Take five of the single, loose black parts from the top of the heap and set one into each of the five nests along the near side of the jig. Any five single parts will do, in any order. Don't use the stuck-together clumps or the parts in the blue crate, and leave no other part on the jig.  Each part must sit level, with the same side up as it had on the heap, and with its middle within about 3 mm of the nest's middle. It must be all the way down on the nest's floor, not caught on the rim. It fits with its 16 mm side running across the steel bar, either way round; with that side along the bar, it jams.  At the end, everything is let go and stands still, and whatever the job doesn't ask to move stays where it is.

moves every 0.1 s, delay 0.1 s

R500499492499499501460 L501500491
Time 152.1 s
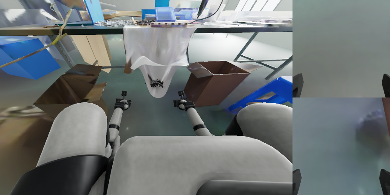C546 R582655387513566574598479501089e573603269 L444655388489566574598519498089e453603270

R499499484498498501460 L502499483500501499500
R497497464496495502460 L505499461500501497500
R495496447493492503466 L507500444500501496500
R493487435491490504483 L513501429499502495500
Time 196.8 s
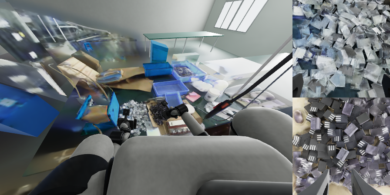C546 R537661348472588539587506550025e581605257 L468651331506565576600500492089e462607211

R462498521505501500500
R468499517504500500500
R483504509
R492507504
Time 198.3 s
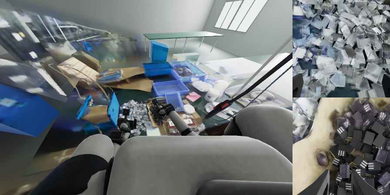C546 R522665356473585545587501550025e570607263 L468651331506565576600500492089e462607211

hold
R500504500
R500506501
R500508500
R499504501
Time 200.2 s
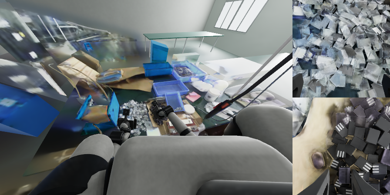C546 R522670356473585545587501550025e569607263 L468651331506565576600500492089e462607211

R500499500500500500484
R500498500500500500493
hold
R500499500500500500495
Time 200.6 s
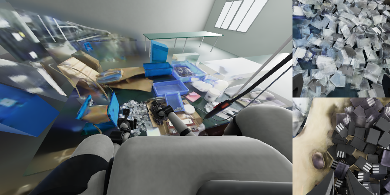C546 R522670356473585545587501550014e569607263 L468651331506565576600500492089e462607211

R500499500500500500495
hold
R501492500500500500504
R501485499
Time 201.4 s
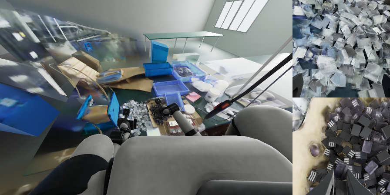C546 R530661353471585543587505549014e576606259 L468651331506565576600500492089e462607211

R575500449488506503500
R574500448488509503500
R570503446488512504500
R567504447488515506500
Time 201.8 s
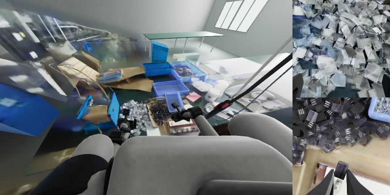C546 R561659337471589534592515537014e590604244 L468651331506565576600500492089e462607211

R558506453490515506500
R547507459491515506500e506492469
R532507468493512506500e505493478
R531508475495510503500
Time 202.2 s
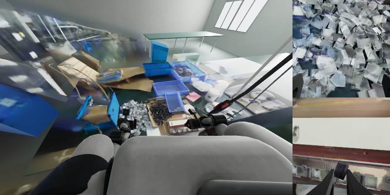C546 R583660322470590531595527515014e593603230 L468651331506565576600500492089e462607211

R517512483497506501500
R505514490498503501500
R498510496
R499506497e505495500
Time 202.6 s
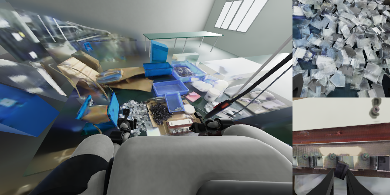C546 R590664317471591530596529506014e594602227 L468651331506565576600500492089e462607211

R499503498e506495500
R500502496
R500501496
R500501497
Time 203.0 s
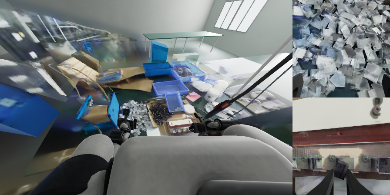C546 R590665317470590530595530506014e595601227 L468651331506565576600500492089e462607211

R500501497
R500501497
R500501497
R499500498
hold
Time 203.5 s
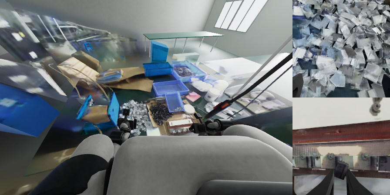C546 R590665317471591530596529506014e595601227 L468651331506565576600500492089e462607211

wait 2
R499496502500497499500
R498494505500494498500
R497492516503486494500
R497490528505481491500
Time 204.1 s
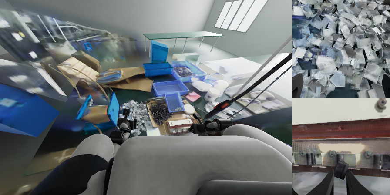C546 R589666317471592527596527511013e598599228 L468651331506565576600500492089e462607211

R497491534507477489500
R498493537508476489500
R499498532508478491500
R501500528508481492500
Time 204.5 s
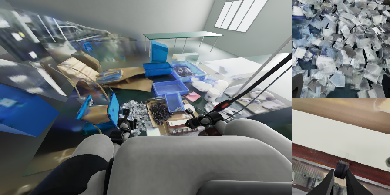C546 R585665328474593527590513543013e608591238 L468651331506565576600500492089e462607211

R503503517505489495500
R502505508502496498500
R503503504
R499500503
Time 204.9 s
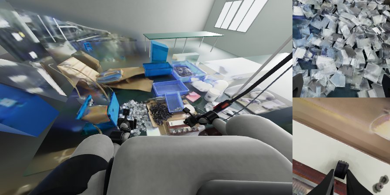C546 R586668333476593529584505555013e611587244 L468651331506565576600500492089e462607211

R499499503
R499499502
R498498502
R499498502
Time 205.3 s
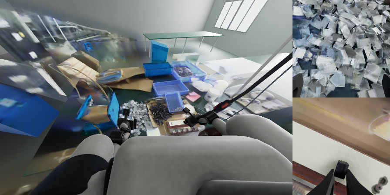C546 R586668333476593529584505555013e611587244 L468651331506565576600500492089e462607211

R499498502
R499499501
R499498501
R499498501
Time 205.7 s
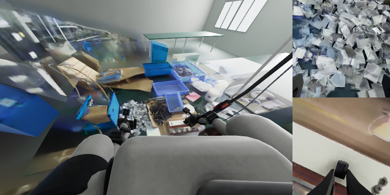C546 R586668333476593529584505555013e611587244 L468651331506565576600500492089e462607211

hold
R499498500500500500514
R500498500500500500511
R500498500500500500508
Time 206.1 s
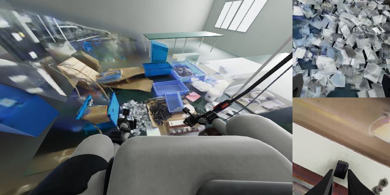C546 R586668334476593529584505555020e610588244 L468651331506565576600500492089e462607211

hold
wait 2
R500498501502505501500
R500497502505510501500
R498498502508514502500
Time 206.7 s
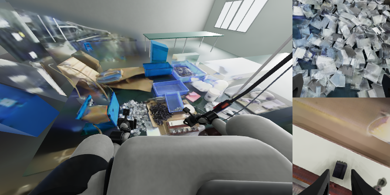C546 R586667334477592532586504552024e609589243 L468651331506565576600500492089e462607211

R495500500508516503500
R496500500508517502500
R496499501508516502500
R498499500506511501500
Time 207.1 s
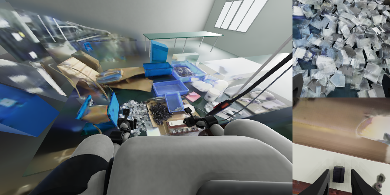C546 R585667336483587546594501533024e601597235 L468651331506565576600500492089e462607211

R500499500504506501500
R501497502502503500500
R502496502
R501497502
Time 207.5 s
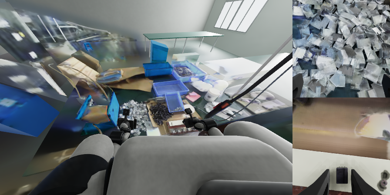C546 R585668335486585551597501526024e597600232 L468651331506565576600500492089e462607211

R502497501
R502498500
R501498500
R501497501
R500498500
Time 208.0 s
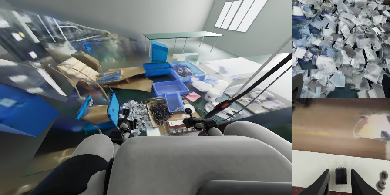C546 R585667336486585551597501525024e597600232 L468651331506565576600500492089e462607211

hold
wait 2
R500499500500500500485
R500499500500500500485
R500499500500500500493
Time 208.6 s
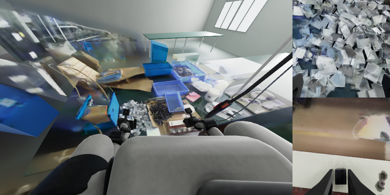C546 R585667336486585552597501525013e597600232 L468651331506565576600500492089e462607211

hold
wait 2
R500492500499499500500
R500485499499498501500
R505478486492490505500
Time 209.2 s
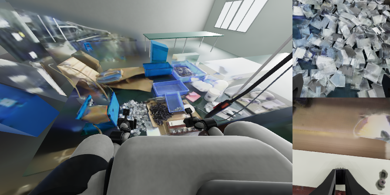C546 R585666336486585551597501525011e598600232 L468651331506565576600500492089e462607211

R510478469484483509500
R516489460481499511500
R514500457481518512500
R501514467487521511500
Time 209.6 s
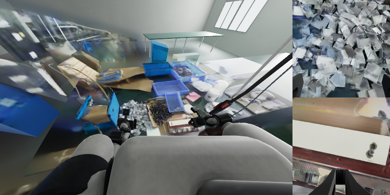C546 R590659325473590533594519527011e605594231 L468651331506565576600500492089e462607211

R498519483493516508500
R498512496498508504500
R498506499499503502500e502498501
R498501501e506494501
